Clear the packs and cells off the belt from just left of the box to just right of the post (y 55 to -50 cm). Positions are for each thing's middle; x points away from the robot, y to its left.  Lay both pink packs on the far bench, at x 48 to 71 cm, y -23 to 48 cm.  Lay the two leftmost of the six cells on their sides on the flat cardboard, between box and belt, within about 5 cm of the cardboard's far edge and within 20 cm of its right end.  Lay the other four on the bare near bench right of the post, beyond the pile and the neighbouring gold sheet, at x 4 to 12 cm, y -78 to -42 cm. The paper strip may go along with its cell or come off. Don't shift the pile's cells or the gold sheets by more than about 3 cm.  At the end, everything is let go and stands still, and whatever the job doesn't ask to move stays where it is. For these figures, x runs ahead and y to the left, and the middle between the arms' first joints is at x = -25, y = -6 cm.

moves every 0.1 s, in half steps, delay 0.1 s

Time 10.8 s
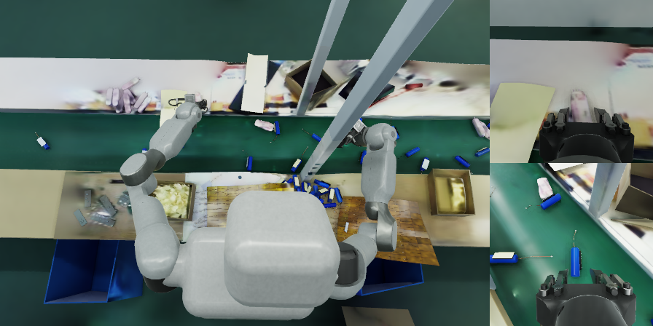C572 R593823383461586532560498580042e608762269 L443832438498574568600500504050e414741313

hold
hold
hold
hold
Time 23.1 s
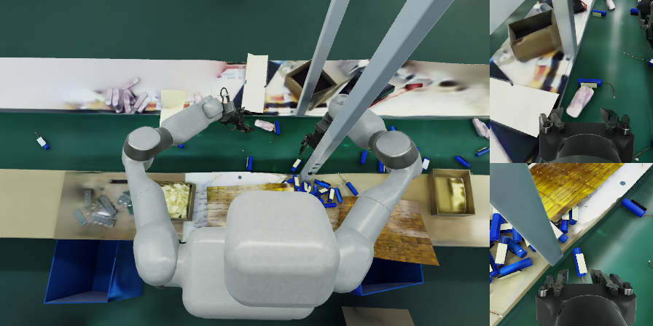C572 R564823359469589466432503573042e608699315 L511820401562576519520508402073e420715327

R496502498
R496502498
R496500498
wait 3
R485514485500494502500 L525514508500500496500
R472526472500488504500 L549528517500498494500
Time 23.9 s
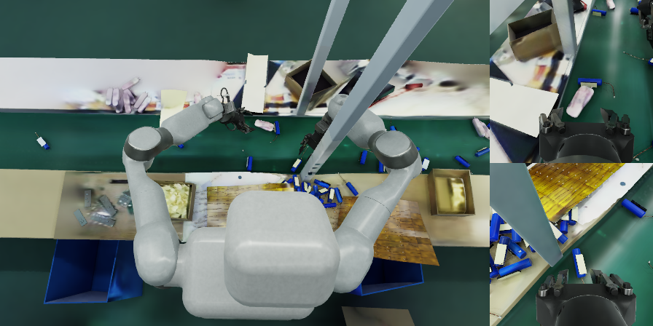C572 R563823359469589466431503572042e607699316 L512820401562576520520508402073e422716327

R468530464498486504500 L555530516
R480538475498492502500 L543534519500496498500
R491546485500496502500e498544498 L536540522
R499546490e500546494 L521550513e549554489
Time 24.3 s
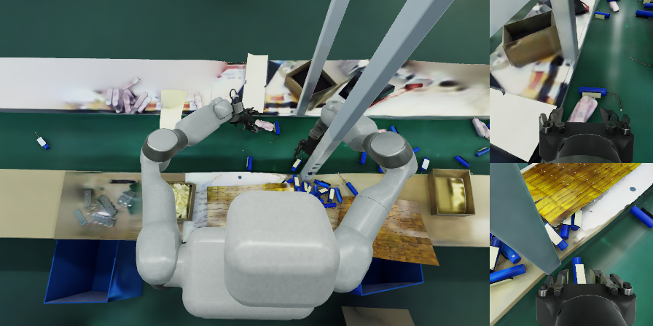C572 R558830354469588464426501567042e606702316 L523827404564574520522508403073e433723328

R498538494 L507552510e541552485
R502526498 L497538508
R500518498 L496526504
R500510500500500500468 L498510504500498498460
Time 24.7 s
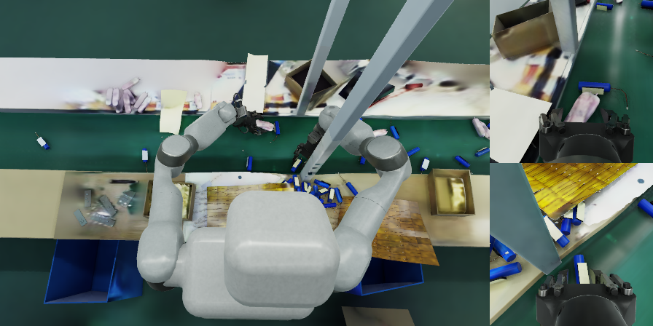C572 R558836353469588464426501567042e605708316 L525836405564574520522508403073e441731326

R502504502500500500468e502514496 L498504502498500498460
R500500502500500500477e504510496 L500498502498500498460
R502500500500502500491 L500498504500498500475
R506502500500502500491 L500498500500500500477
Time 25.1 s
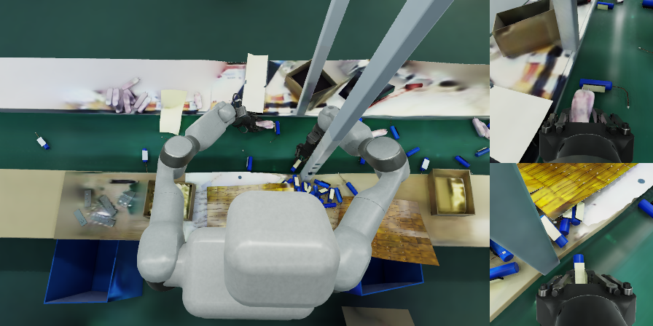C572 R557837353469588464425501566019e605710316 L525837406564574520522507403041e442733326

R506502500500502500491 L502498498500500500477
L498498500500500500477
R502482500 L500480500
R500464500 L500462502
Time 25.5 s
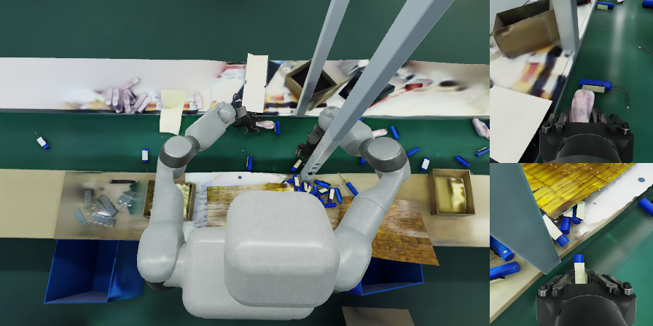C572 R558837353469588464426501567019e606709315 L525837405564574520522507403041e441732326

R498434504 L502432502
R498414506 L504414498
R499440508 L508442497e464478502
R498476506e511498491 L510480495e488502497
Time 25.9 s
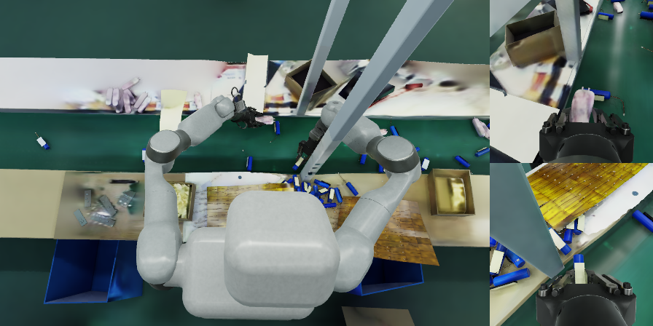C572 R558825353469588464426502567019e610703313 L524824407564574521523508403041e434725328

Re506510496 L507504491
hold
hold
hold
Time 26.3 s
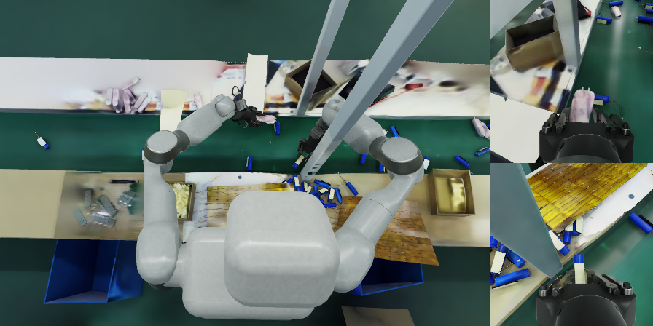C572 R558824353469588464426501567019e612702311 L525823406564574520522507403041e432725328

hold
R528492502500516500490 L483494513500488498490
R555484506500532500490 L466488526498476498490
R573480509502540502490 L454484529496470498490
R573480507502540502490 L460482527498472496490
R572482503502540500490 L464482524498474496490
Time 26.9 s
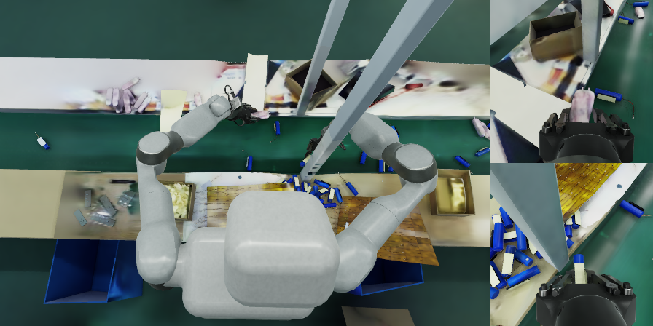C572 R568821354462588472442501581019e620701304 L517821412561574530539506408041e426725326

R572482503502540500490 L462488525498472496490
R570484499502540502490 L462486527498472496490e469516482
R572486497502540502490 L460488525498472496490
R571492487500540502490 L460488529498472496490
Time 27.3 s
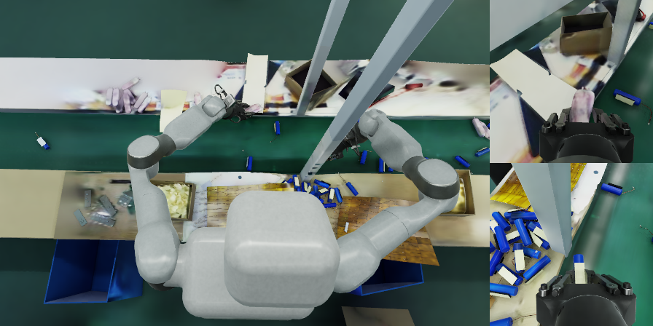C572 R582818354456588485467500594019e629698292 L508818418554573541558503418041e420727323

R569498481500540502490 L460490527498472498490
R564502472500540502490 L458494527500472498490
R560504466500540502490 L458496525498472498490
R556502464500540502490 L453502523498472498490
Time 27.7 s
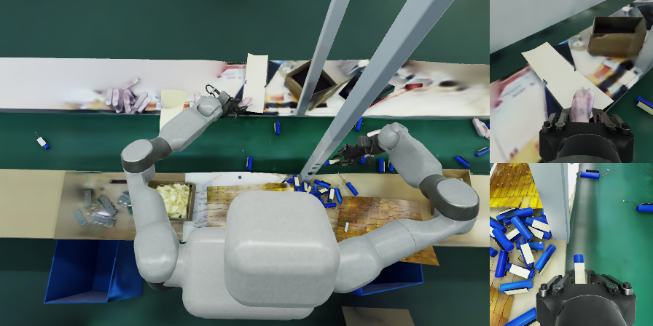C572 R595818350453588498494500600019e637698278 L499817424545573551574502432041e416729321

R554498466498540500490 L456500525500472500490
R552494468500540500490 L451506521498472500490
R550494471502540502490 L455502521498472498490
R552494468500540502490 L449500521498470500490e494498498
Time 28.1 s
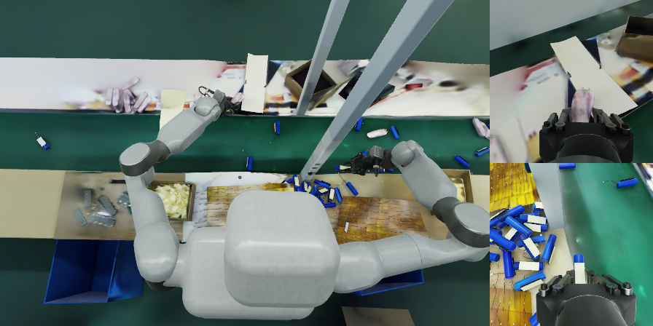C572 R605818344454588511523500597019e642697261 L489817429534573559586501449041e415731319

R552494468500540502490 L449498521500470500490e496496500
R548494473500540502490 L451492521502472500490
R550494471500540500490 L451492517500472498490
R550496473500538500490 L451500515500472498490
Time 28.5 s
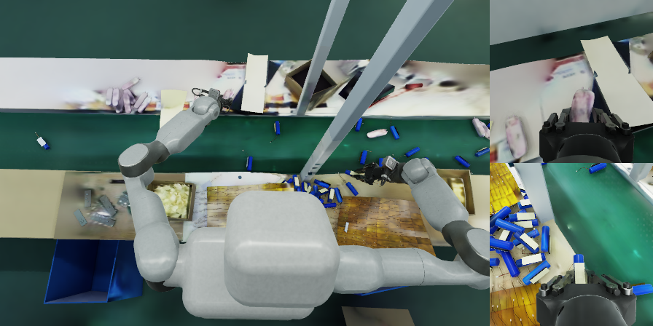C572 R616818338459588522549501587019e643697246 L478817434520574565595501470041e414732318

R550498471502538502490 L451504517500474498490
R554506470502538502490 L455522515500482498490
R556514466500538502490 L463532514500488500490
R534512476498524500490 L476526506500492500490
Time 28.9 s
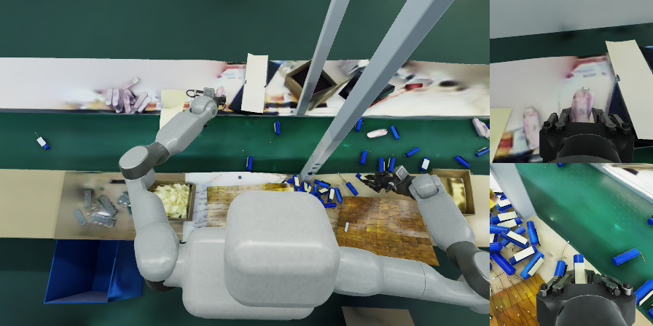C572 R626818333466588534571501570019e643698234 L469819437511574567599500485041e415734317

R519524481498510500490 L488524505
R511532491 L490528505e511496507
R517538487 L486532503e511496507
R514526493500502498490 L486520503
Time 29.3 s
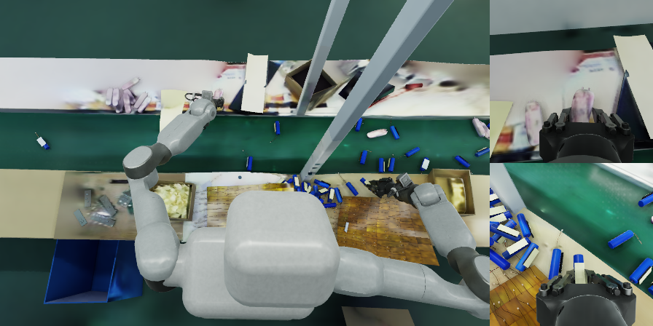C572 R630823329468588536576502564019e642698232 L467825437510574567599499487041e417736318

R508522497 L492512505
R502520500 L498514502
R502518498 L498514500
R502516500 L498512500
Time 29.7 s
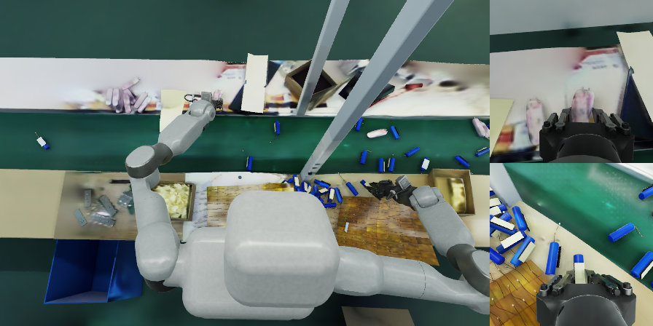C572 R632828328469588536577501564019e643697234 L466828438509574567599499487041e418736318

R502514500 L498510500
R502512502 L500510500
R502512502 L498508502
R502512502 L498508502
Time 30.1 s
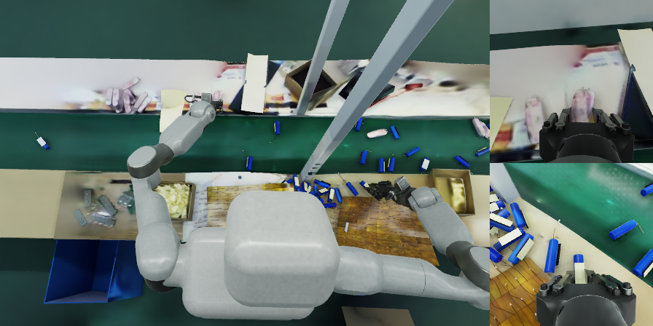C572 R632830328469588536577501564019e643697237 L465830438509574567599499487041e419737318

R502510500 L498506502
R502504500500500500514 L498504500500500502516
R502502502500500500510 L500502500500500502516
R500500504500500500507 L500500500500500500513
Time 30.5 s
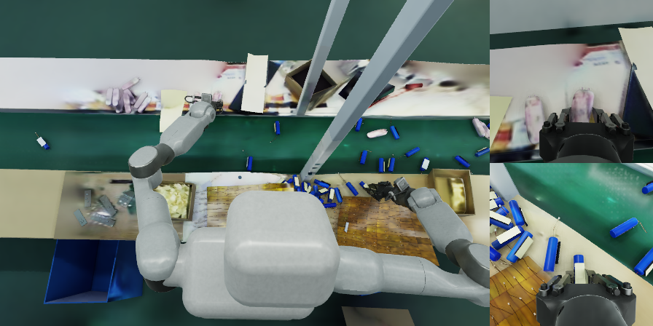C572 R632832328469588536577501564024e643697238 L465831438509574567599500487047e420737318

hold
hold
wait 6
R502470498 L497472490
R504442496 L493446480
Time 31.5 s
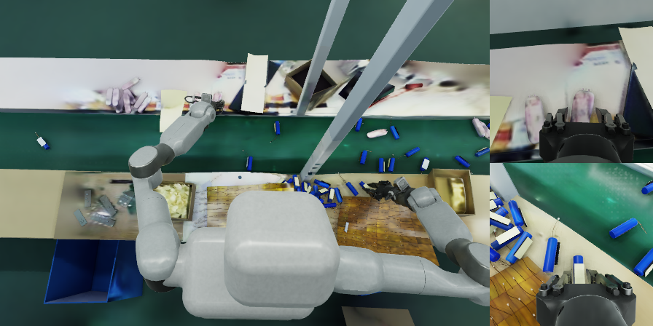C572 R632831328469588535577501564029e643697237 L465831437508574567599500487056e418737318

R497426510 L492430476
R489428519 L498434470
R470442536502500504500 L483450461
R457460547502500506500 L469466456498502498500
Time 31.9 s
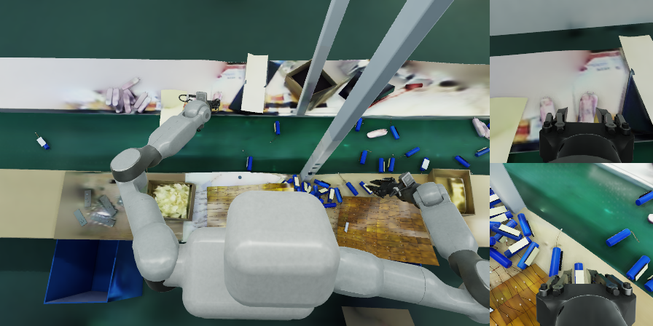C572 R631819329469588535577502564029e642698229 L460819432508574567599500488056e407732314

R447474554500498506527 L457482453496500498486
R446480556500496506527 L457490453498500498486
R446484558500496506519 L457498451498500498490
R446490556498498506505 L453502453
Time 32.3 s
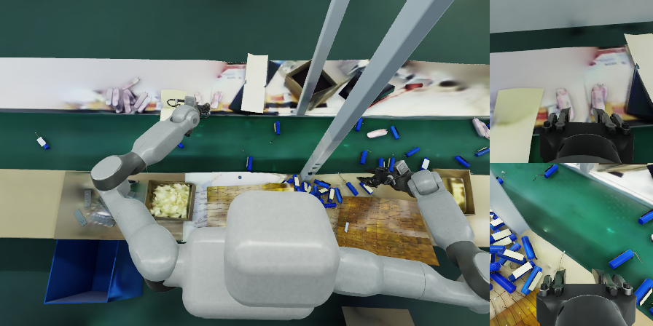C572 R621814339465587535577506564053e643698235 L450815423508575566599499488044e395729306

R447494554498498506500 L453502455498500498500
R447494554 L451504453496500498500
R447496554498498504500 L453504453
R443496552499498508500 L453506451496500498500
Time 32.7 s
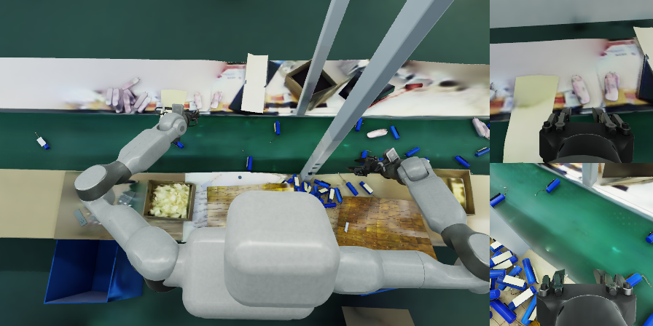C572 R611812350461586534576510564055e643697246 L439816414509576564599498489042e386726298

R447502552499500508500 L453506451
R447506548498502506500 L453502451498498500500
R445508548498502506500 L455502449498498500500
R443510546497504508500 L459502449
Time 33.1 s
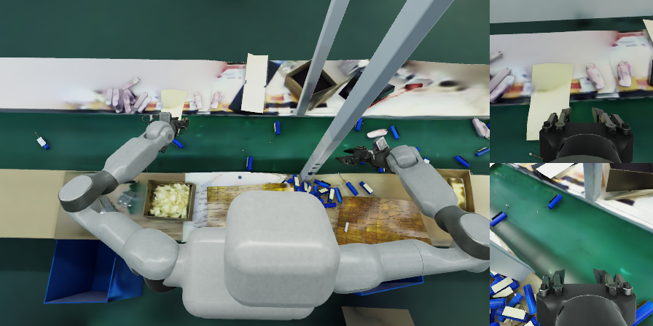C572 R600812360456583534577515562055e642697258 L428816404508577563600497491042e378723289

R445514546497506510500 L457500449496500498500
R443516544499506510500 L454500447
R443516542499506508500 L456500447496498500500
R439512540498506506500 L456504445494496502500
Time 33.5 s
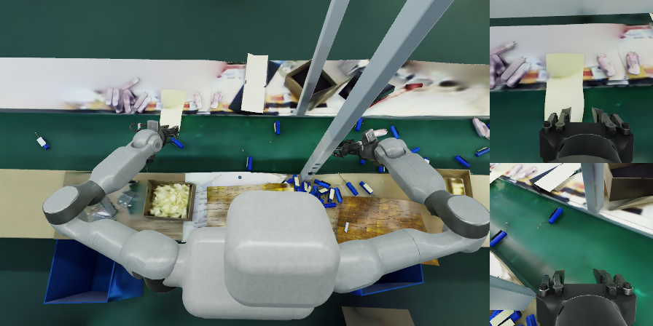C572 R589814370452580535579522558055e640698270 L417816394508579561600497492042e372718280

R437510540498504506500 L458504447494498500500
R434508538498502506500 L454504447494498500500
R436508538498502502500 L450506447494496502500
R434506538498502502500 L456506447494496502500
